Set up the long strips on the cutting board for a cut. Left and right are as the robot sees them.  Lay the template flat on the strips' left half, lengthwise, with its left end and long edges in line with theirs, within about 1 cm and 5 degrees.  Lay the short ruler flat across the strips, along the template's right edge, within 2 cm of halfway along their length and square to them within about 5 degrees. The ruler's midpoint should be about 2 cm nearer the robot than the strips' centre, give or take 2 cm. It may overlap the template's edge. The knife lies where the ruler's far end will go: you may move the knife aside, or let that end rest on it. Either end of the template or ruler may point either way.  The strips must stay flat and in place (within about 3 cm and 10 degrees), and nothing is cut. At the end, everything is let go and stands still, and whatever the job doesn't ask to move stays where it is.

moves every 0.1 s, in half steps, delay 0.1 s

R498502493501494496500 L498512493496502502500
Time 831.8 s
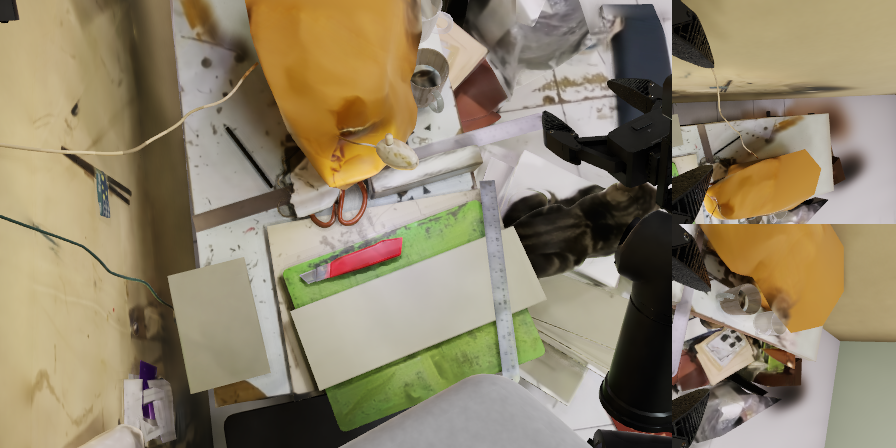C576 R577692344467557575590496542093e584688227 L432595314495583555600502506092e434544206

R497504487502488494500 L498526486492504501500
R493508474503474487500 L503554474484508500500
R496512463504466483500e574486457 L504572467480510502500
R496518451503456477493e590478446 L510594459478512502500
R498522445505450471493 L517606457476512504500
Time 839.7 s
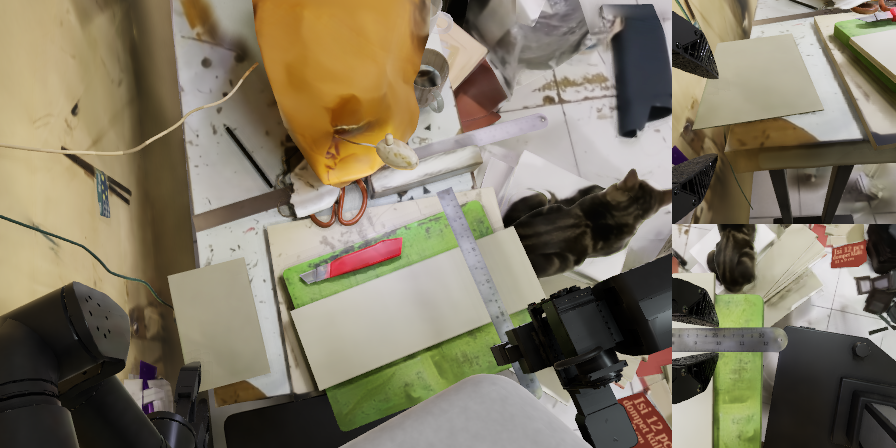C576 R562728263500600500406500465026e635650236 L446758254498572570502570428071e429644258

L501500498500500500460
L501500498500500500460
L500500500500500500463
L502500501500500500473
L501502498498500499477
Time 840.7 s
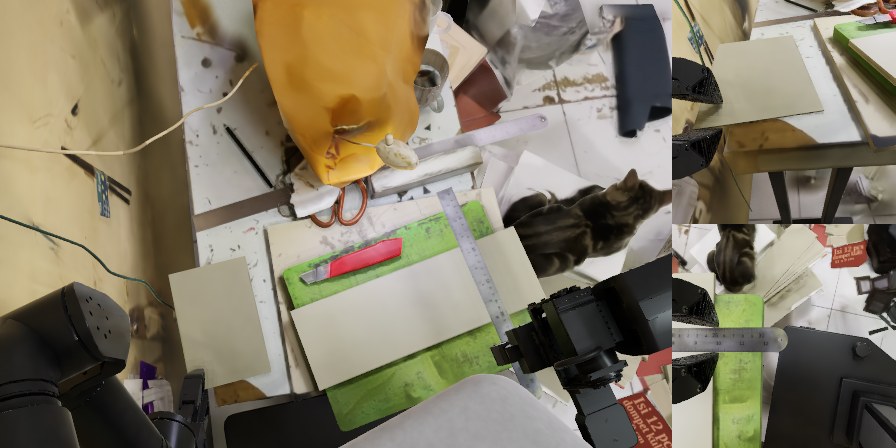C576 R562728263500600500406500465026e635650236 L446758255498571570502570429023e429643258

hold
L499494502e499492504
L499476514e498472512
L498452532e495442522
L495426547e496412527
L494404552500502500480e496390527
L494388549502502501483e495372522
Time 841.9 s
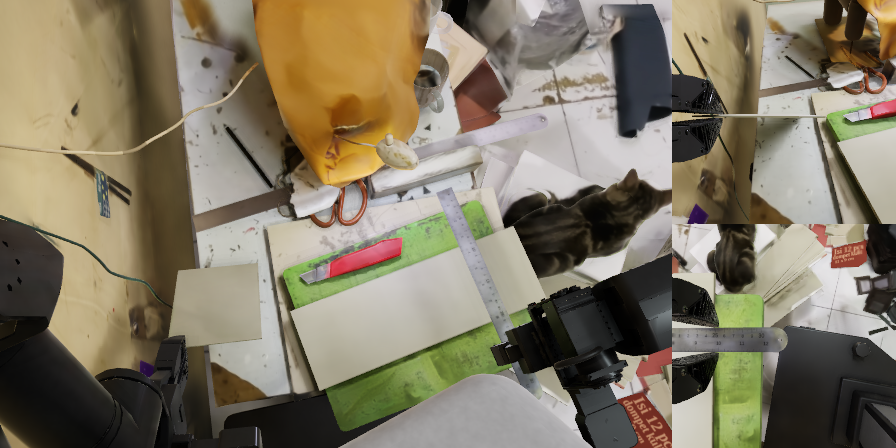C576 R562728263500600500406500465026e635650236 L446720267499572569502569428002e428601263

L498428496e504422475
L498456499e503454484
L499480502e501482493
L497492503
L497496500
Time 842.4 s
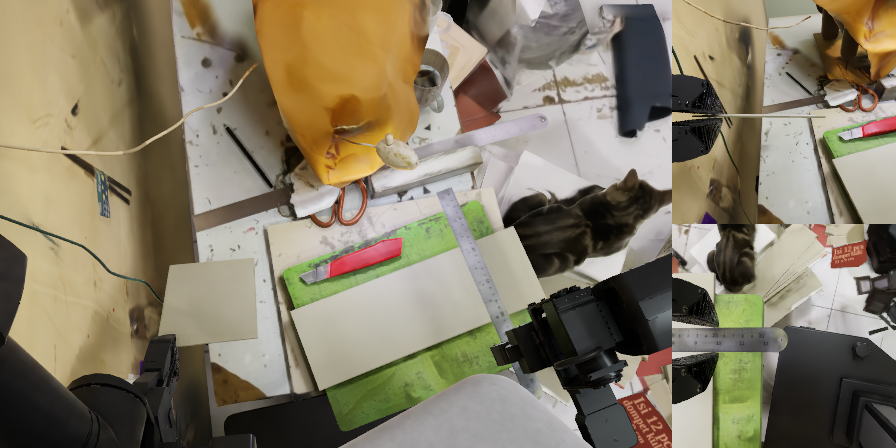C576 R562728263500600500406500465026e635650236 L446708266499572569502569428002e429587259

L499496502
L497496503
L497496503
hold
hold
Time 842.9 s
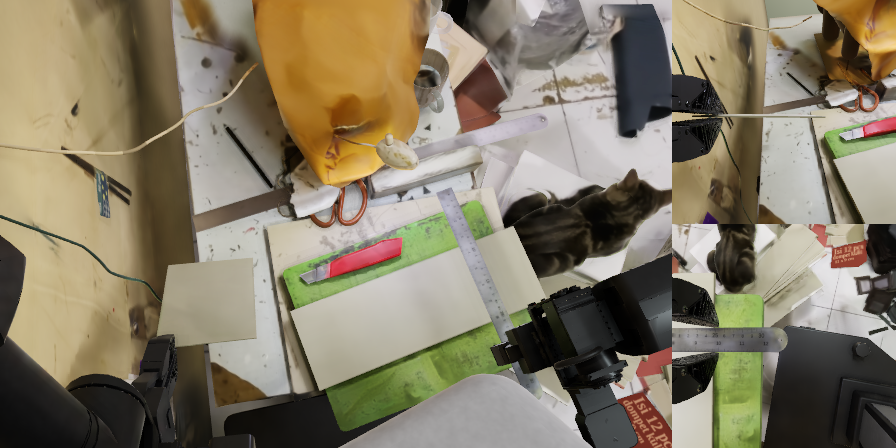C576 R562728263500600500406500465026e635650236 L446708266499572570501570428002e429587258

hold
hold
L505502504501502498499e502504501
L514506511503508497499e500506503
L526512521504518495499e499510504
L538518526506528492499e501514506
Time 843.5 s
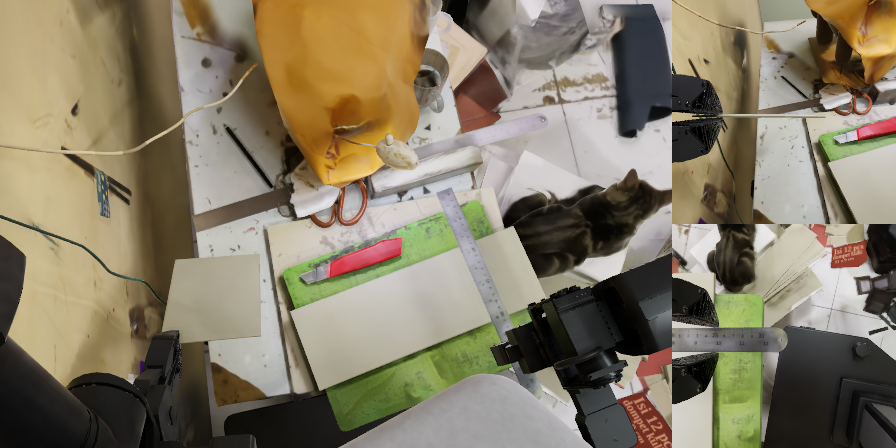C576 R562728263500600500406500465026e635650236 L448708268503570571500571430002e429587259

L544520528508534491499e499518507
L546524522506538492499e499520507
L549522519506542492499e499520507
L548522510505542494499e499520507
L540522504505542497499e499520507
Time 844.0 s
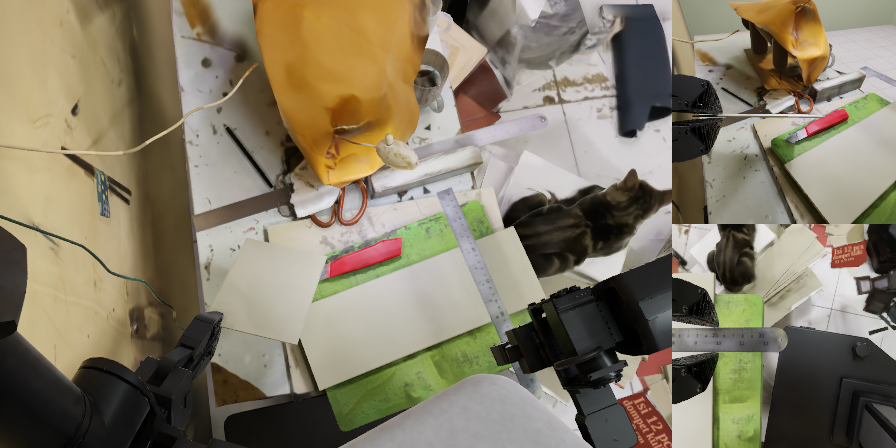C576 R562728263500600500406500465026e635650236 L462712274534564569484576437002e428592260

L535520498505540497499e501522508
L525520492506532499499e501520506
L516516490503524500499e501516506
L511512493500516500499e500510503
L501506498502506501499e502504501
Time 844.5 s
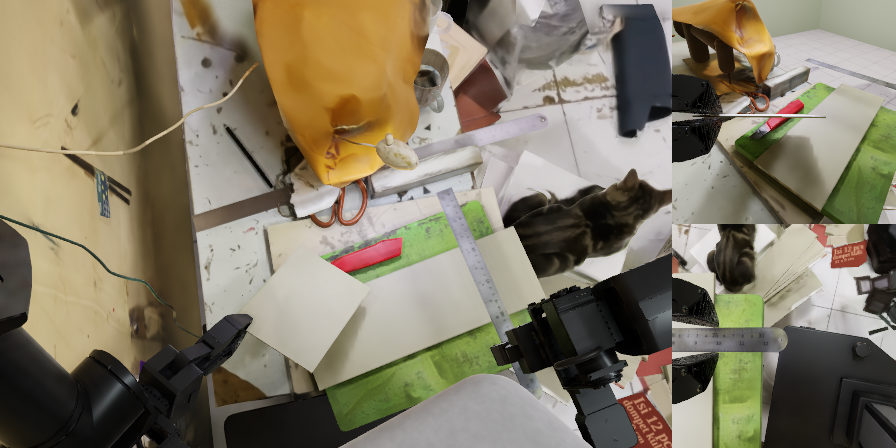C576 R562728263500600500406500465026e635650236 L471716273555560558469579448002e428595261

hold
hold
hold
hold
L509504505501504498499e502502501
L532506518503516493499e503510505
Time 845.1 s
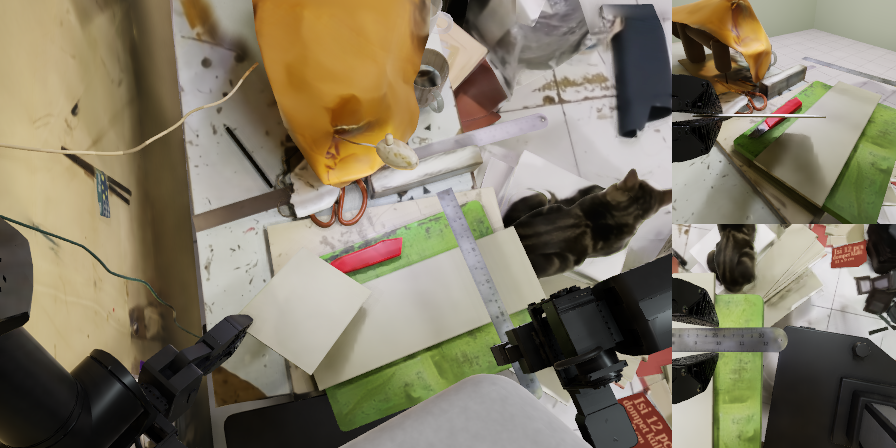C576 R562728263500600500406500465026e635650236 L471716273556560558468580449002e428597262

L559508532507530485499e507520508
L577512539511542480499e507532511
L582518532512552482499e508540512
L575522522513556487499e508542512
L558526511512556494499e510540510
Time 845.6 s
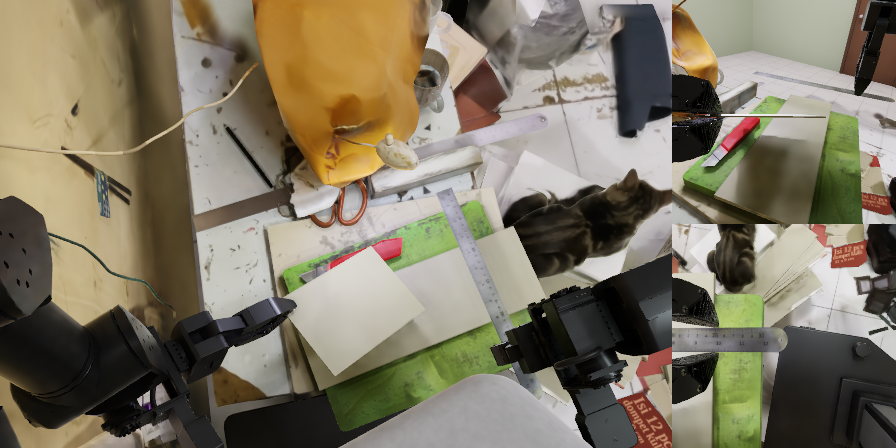C576 R562728263500600500406500465026e635650236 L489719278582546533464588469002e430603264

L539530503510550498499e509536508
L522528502509538502499e508532506
L510520503506522502499e505520504
L506508502502510501499e502508501
L503502503
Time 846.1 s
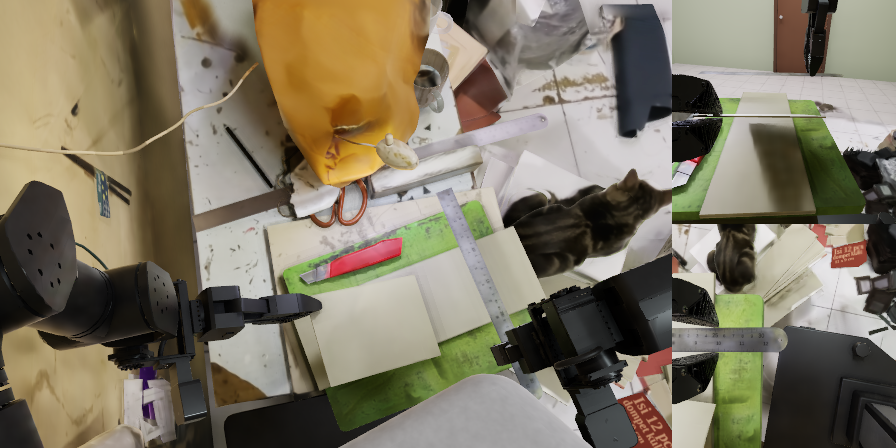C576 R562728263500600500406500465026e635650236 L494725278589545512457589485002e431610265

hold
hold
hold
L499510502503498500499e497510500
L493528502503494500499e499528502
L491534498503494500499e500532500
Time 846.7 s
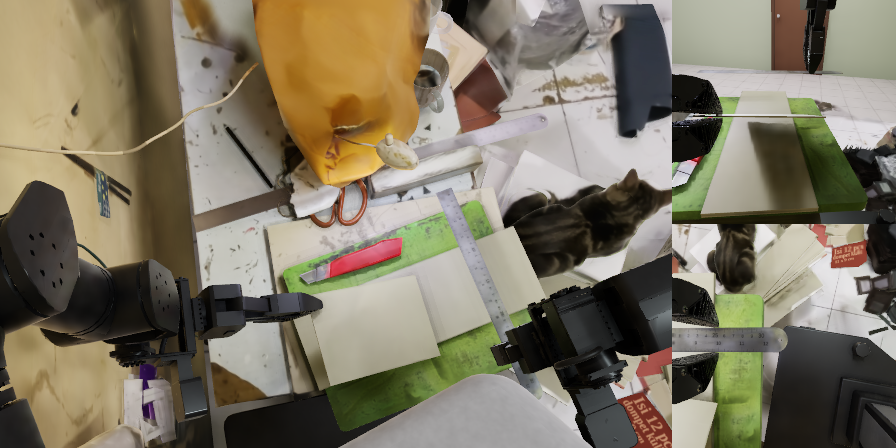C576 R562728263500600500406500465026e635650236 L494726278588545512457589486002e432611265

L493522497e500520500
L497508497
hold
hold
hold
L496502502499500502539
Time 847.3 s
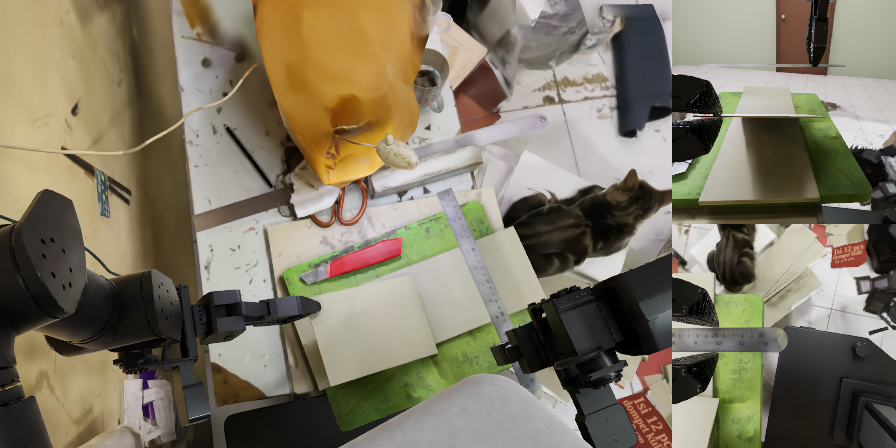C576 R562728263500600500406500465026e635650236 L494729278588545514457589486002e430615265

L496502502499500502539
L483516496498500506532e466508485
L472530490497500507514e455514479
L468532495497496507500
L472532493497498507500
